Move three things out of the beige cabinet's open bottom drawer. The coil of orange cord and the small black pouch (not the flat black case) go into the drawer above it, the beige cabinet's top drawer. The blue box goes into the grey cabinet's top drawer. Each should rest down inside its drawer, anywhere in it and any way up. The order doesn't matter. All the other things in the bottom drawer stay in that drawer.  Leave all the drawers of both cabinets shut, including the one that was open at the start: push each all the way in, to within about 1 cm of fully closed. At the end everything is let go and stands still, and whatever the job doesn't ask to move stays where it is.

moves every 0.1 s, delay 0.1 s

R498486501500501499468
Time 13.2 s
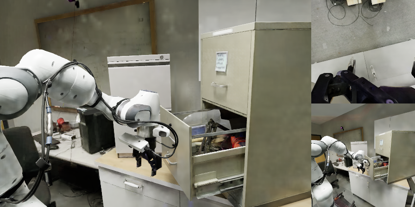C513 R482622444491600499429494570088e409515363

R497472502500501497468
R499446504500503496472
R501425505499505495481
R511409508499508495490
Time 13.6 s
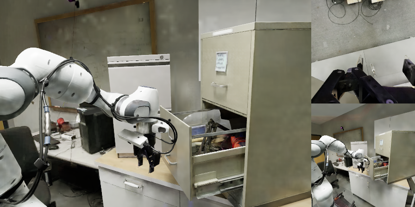C513 R482615446492600500430495571061e408515362

R521403509498510496500
R532404511498514496500
R540407514498516496500
R548413517498519494500
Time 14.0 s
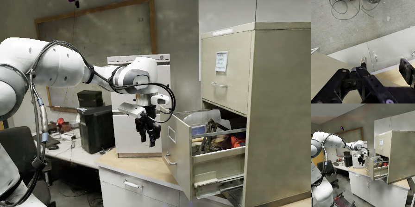C513 R487587448497600502437497577056e406515360

R553417520498521493500
R565431525499523493500
R575443529500524494500
R581469531499521497500
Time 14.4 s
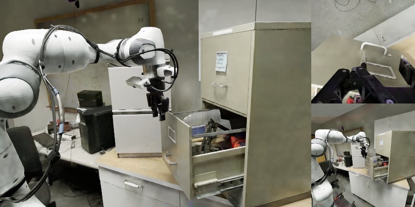C513 R501563453506600505454498589056e413516368

R584490532498518499500
R567520527498513501500
R549541522498509501500
R524547515499505502500
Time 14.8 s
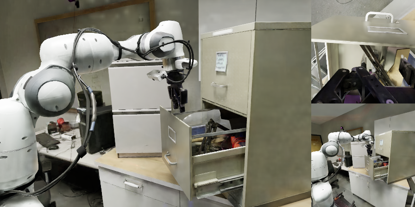C513 R522562460509600503469500595056e426520381

R507543509501503501500
R491527501
R480515496
R471504493
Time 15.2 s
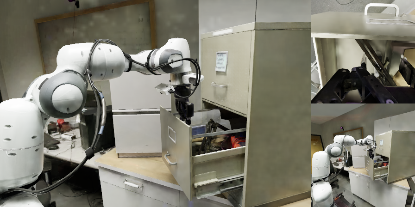C513 R527576463508600501471501596056e430522385

R466497491
R464496490
R464497490
R457498487
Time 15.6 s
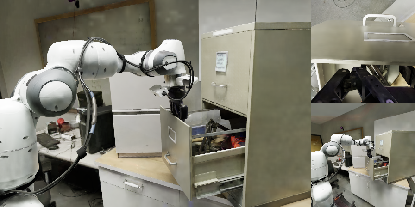C513 R520576462507600502472500596056e425520381

R445501483
R427502477
R412502473498501503500
R402502470498501503500
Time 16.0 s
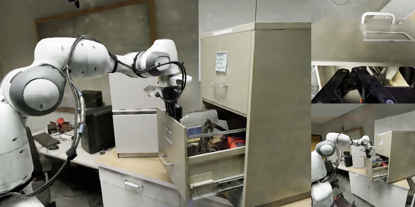C513 R514575460510599505472499596056e419517374

R398502469498501503500
R398503469498501503500
R400504468498501502500
R410505471498501502500
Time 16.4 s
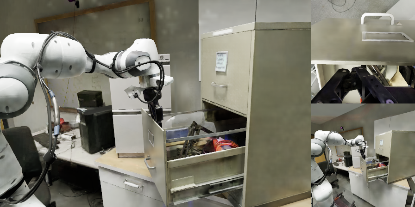C513 R494574455510599504472499596056e407515363

R420505473498501502500
R440505479498501503500
R458505484498501503500
R472505488498501503500
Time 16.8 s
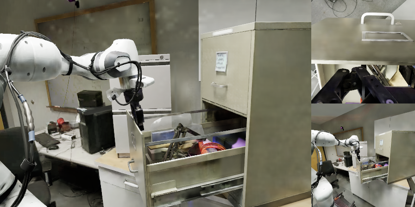C513 R477574450511599504472499596056e398516352

R480505490499501503500
R483505491498501503500
R483505492498501503500
R483505492498501503500
R483505492498501503500
R496505495498501503500
R508506498498501503500
R528508503498502501500
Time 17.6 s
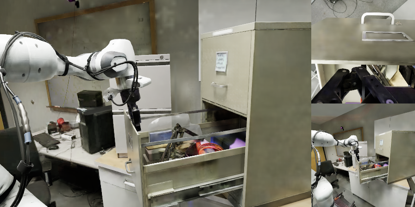C513 R476574449511599504472499596056e397516351

R547509508498503499500
R570512515498503496500
R585515520498503493500
R594519522498503493500
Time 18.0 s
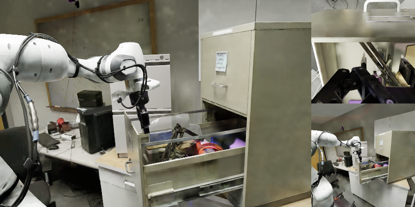C513 R487578451512599503476500597056e402515357

R597521523498502493500
R598522523499501494500
R598521522499501494500
R597522522501500494500
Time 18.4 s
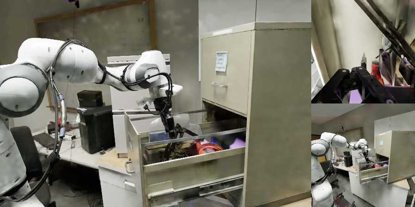C513 R513585456519598502479502598056e414516370

R597523523502499494500
R589524527502497495500
R580524531502496496500
R563521531502496497500
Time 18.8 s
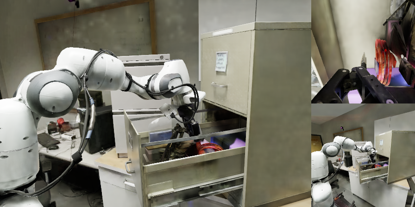C513 R539593460524597504479501598056e428521382

R550516529502496498500
R533508521502497499500
R520500514502497500500
R512495509
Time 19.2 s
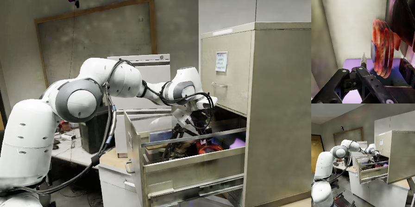C513 R552600467526596505477501597056e438527390

R507494506
R505495504
R504497503
R504498502
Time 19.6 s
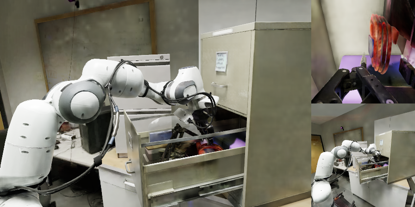C513 R553599468527596507476500597056e439528391

R502500501
hold
hold
hold
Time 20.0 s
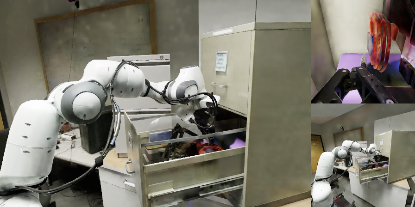C513 R554599469526596508475499597056e440529392

hold
hold
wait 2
R504508501500497500500
R508517503501493501500
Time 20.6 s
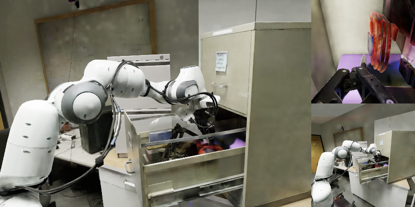C513 R554599469526596507475499597056e441529392

R511526504501494501500
R514531504501496500500
R514532506
R513531507
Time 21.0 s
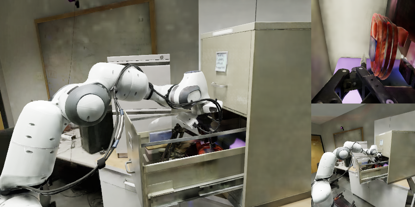C513 R556606468523597508470499595056e443531393

R509520506501500498460
R507511505502500498460
R505503503502500498460
R504499503502500498460
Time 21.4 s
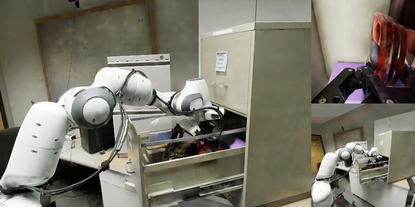C513 R558612469523597508470500595038e445534395

R503498502502500498466
R503499502502500499473
R502499503502500499475
R501499502501500499475
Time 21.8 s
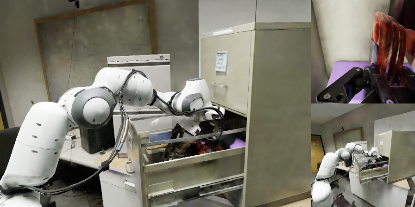C513 R558612470523597508470499595025e445534395

R501499502501499499475
hold
hold
hold
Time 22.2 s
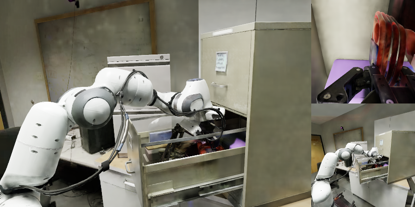C513 R559612470524597509470499595025e445534395

R498500500
R498500499
R498500499
R498500499
R498500499
R498500499
R498500499
R498500499
R498500499
R498500499
R498500499
hold
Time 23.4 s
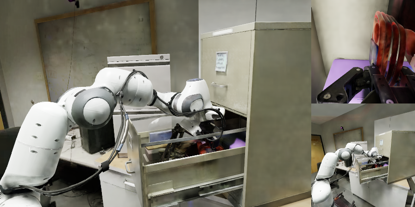C513 R559612470524596510469498595025e445534395

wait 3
R498490498
R496481497
R493465496
R490451494
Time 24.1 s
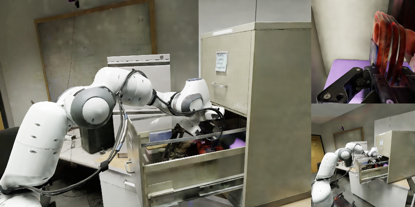C513 R558611470524597510469498595025e444533394

R486431491
R484416489
R479407494499501497490
R476404500499501495490
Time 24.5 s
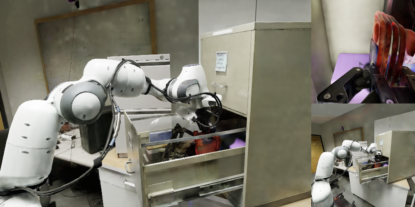C513 R553594468524597510469497595025e439528390

R468409514500501490490
R462415525500502487490
R455424535501502486490
R451430540502502486490
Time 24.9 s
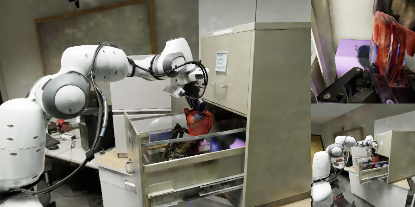C513 R543567472533594512468499595025e431523386

R449438545503501487490
R448443547503501488490
R447452551503500490490
R447457555503500491490
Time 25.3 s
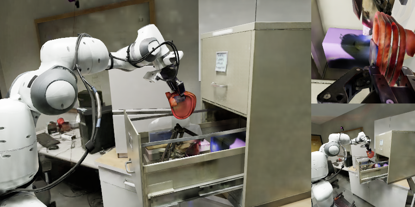C513 R524550486544589515466501594025e423520384

R447472560502499494490
R447484563501499496490
R451507564499499499490
R456525564497499501490
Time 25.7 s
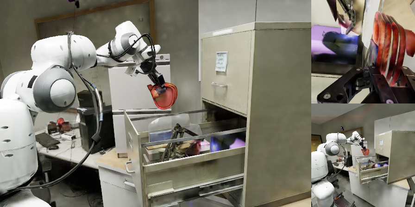C513 R504543503547586519461501592025e419520387

R462542561495498503490
R465552558494498503490
R468558554494497504490
R468561551495496504490
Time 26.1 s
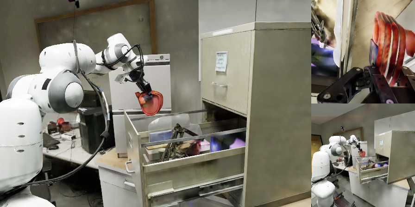C513 R487558519543589517456504590025e419524396

R469563548496495504490
R470564547497495504490
R470568544498494505490
R469572542498493505490
